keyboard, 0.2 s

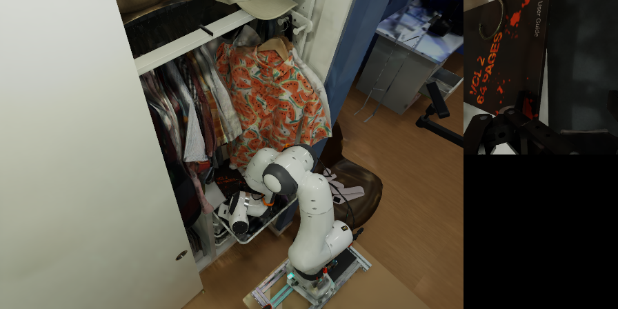R 13 1442 730, -8 68 73, 49 66 -57, 86. Camera 1409, 0 81 58, 100 0 0

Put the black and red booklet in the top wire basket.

> d3 s6 x1
